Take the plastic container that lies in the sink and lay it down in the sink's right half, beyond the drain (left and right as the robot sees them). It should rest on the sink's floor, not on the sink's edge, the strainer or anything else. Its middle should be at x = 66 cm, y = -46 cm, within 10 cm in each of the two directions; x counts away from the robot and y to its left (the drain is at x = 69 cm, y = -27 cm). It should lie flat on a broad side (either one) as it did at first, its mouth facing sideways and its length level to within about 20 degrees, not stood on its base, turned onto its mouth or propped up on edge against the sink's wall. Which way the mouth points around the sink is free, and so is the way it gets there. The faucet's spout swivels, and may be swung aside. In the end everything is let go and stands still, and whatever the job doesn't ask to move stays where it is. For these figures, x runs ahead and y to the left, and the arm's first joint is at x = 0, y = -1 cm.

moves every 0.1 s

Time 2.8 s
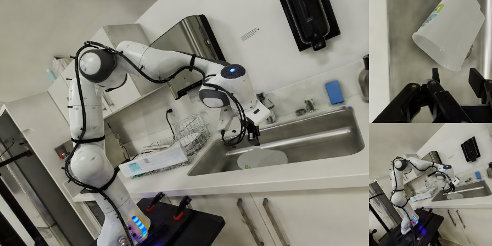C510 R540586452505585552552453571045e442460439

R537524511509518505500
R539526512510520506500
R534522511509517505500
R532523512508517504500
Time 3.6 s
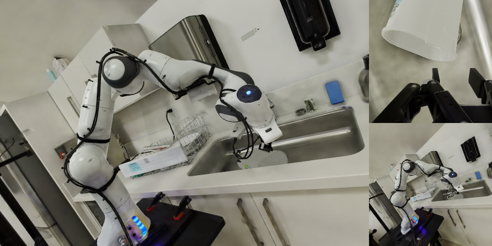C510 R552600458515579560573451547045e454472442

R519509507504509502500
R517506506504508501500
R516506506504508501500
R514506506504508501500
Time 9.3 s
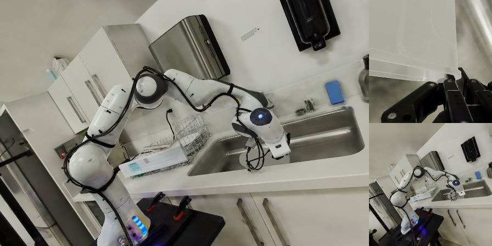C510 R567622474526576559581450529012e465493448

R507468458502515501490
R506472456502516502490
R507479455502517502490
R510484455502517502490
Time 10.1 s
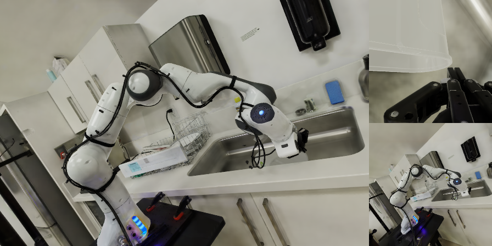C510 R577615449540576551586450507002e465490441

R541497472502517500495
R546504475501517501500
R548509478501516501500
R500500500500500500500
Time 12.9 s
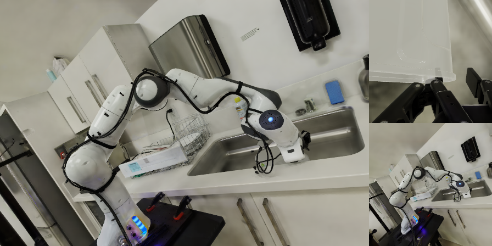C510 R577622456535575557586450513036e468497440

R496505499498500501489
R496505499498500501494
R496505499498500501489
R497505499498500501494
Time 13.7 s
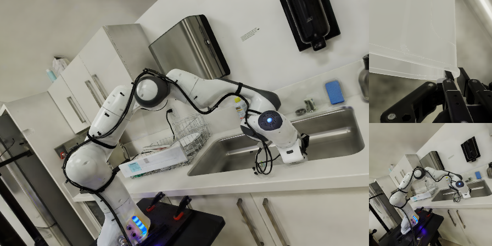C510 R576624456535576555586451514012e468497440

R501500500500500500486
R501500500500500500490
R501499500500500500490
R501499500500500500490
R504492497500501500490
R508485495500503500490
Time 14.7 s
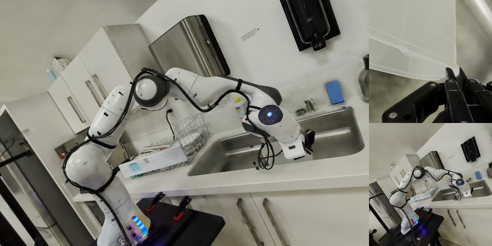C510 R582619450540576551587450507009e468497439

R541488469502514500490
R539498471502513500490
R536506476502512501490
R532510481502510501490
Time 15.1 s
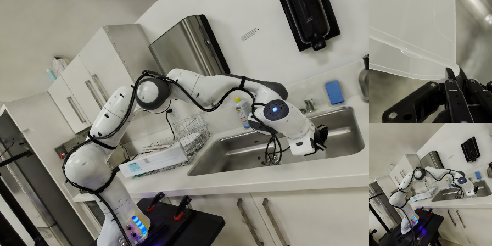C510 R591617441545576546587451496009e469500437

R527509486502508500490
R524509490502505500490
R521507492502504500490
R519506492502503500490
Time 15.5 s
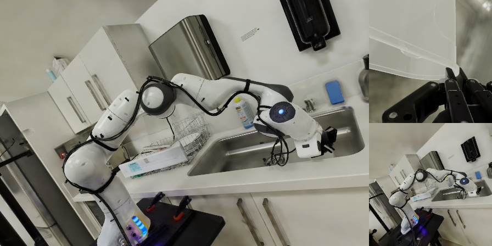C510 R595620438547576544587451492009e471506436

R518506493
R516504494
R514505496
R512506497
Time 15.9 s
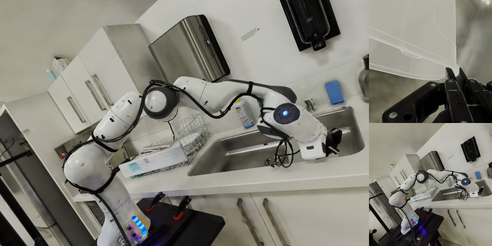C510 R597622436548577543587451492009e472510435

R511506498
R509505499
R508504500
R506503500
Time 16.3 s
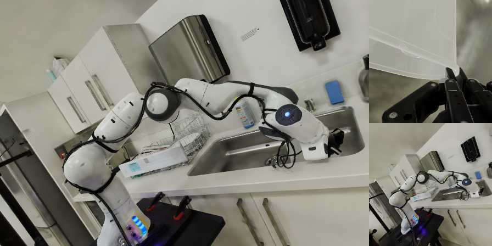C510 R598623436548576543586450491009e472512435

R506502500
R505502500
R505501500
R504501500
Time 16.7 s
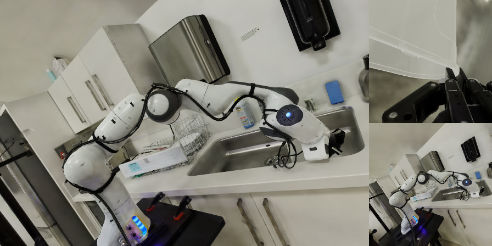C510 R599624436548576543586451490009e472513434

R503500500
hold
hold
R500498501
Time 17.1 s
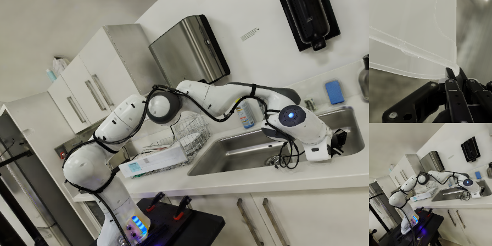C510 R600624436548576544587451490009e472514434

R500498501
R500498501
R499498501
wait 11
R499499501500500500537
R499499500500500500537
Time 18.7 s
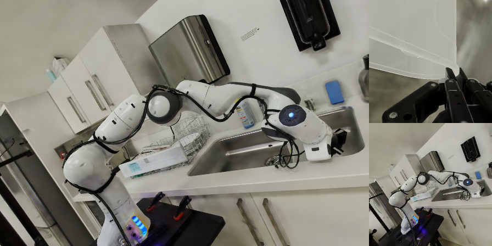C510 R600624436548576544587451490013e472514434

R499499500500500500536
R498500500499500500528
R497501499499500500519
R496501499499500500511
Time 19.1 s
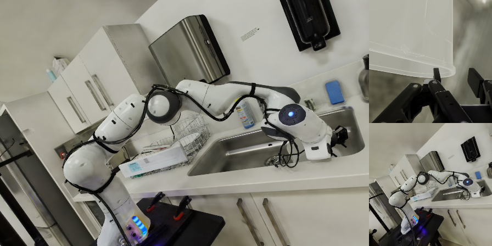C510 R600623436548576545587451490044e472513434

R492493494
R488483489
R481465482
R474450477
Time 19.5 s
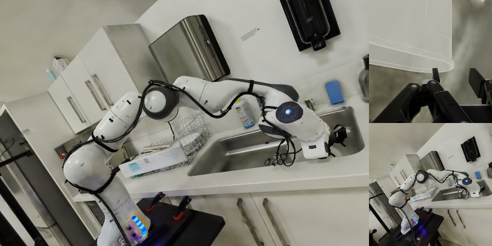C510 R598619433548576544587452489045e471507433

R470437476499499499540
R467430478500498499540
R469433484500498500540
R472440489499497500532
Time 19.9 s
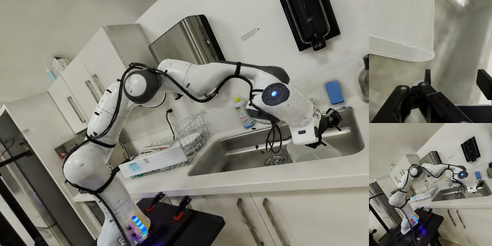C510 R592599426549575544586451487068e466490432

R478461495499497500524
R484481499499497500515
R490496500499498500507
R494504500498498500500
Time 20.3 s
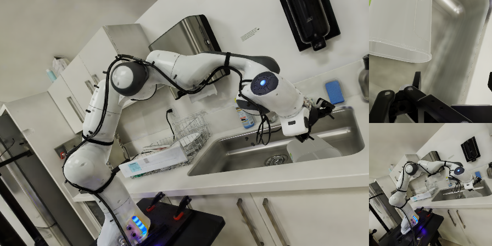C510 R588591425549575545586451487088e462482432

R498505499497498500500
R500502499497498499500
R502500498498498499500
R503500497
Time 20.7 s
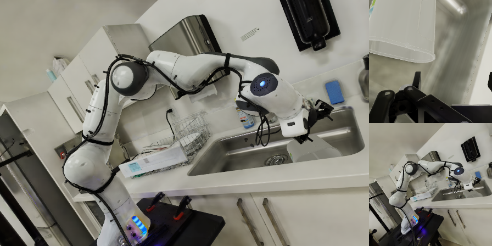C510 R587592426548576545587451489088e462482432

R503500497
R503500498
R503500499
R503500500
R503500500
R503500500
R503500500
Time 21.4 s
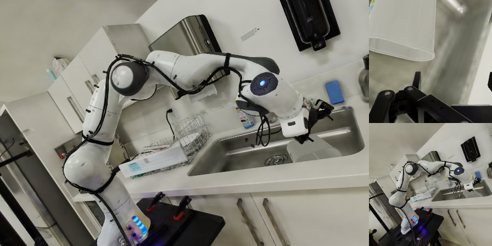C510 R587592425548576544587451490088e462482432

R502500500
R502501499
R501502499
R501502499
R501502499
R501502499
R501502499
hold
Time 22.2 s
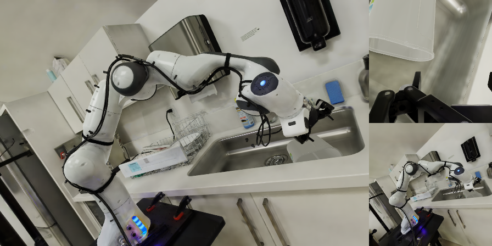C510 R588592425548576544586451490088e462482432

hold
hold
hold
hold
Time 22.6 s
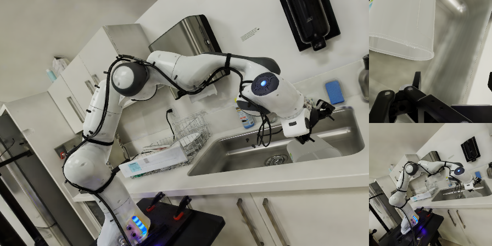C510 R588592425548576544586451490088e462482432

hold
hold
hold
hold
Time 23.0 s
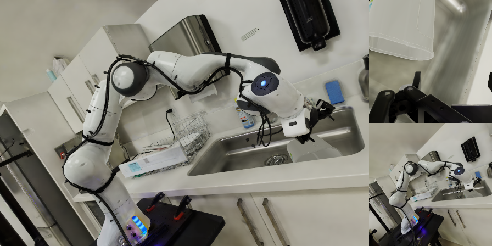C510 R588592425548576544586451490088e462482432

hold
hold
hold
hold
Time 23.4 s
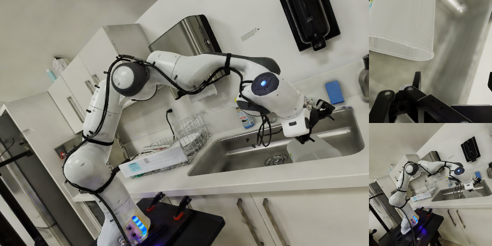C510 R588592425548576544586451490088e462482432

hold
hold
hold
hold
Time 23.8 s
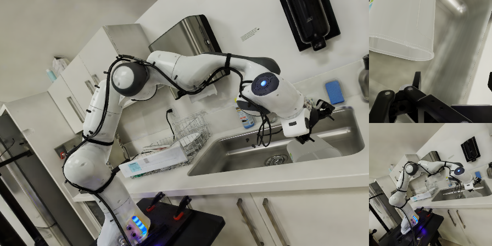C510 R588592425548576544586451490088e462482432

done
